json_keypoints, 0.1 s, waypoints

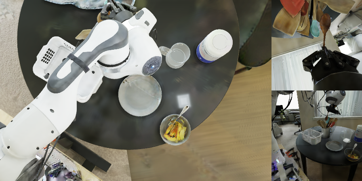R 762 39 369, 38 74 -55, -72 61 33, 8. Camera 506 -248 1385, 5 4 -100, 57 -82 0
{"arm": {"points": [716.9, -50.2, 435.1, 772.6, 30.3, 364.2, 752.4, 47.5, 373.4]}}

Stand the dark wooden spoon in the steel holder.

{"arm": {"points": [752.4, -60.5, 414.8, 812.6, 28.9, 361.1, 797.7, 40.7, 367.8]}}
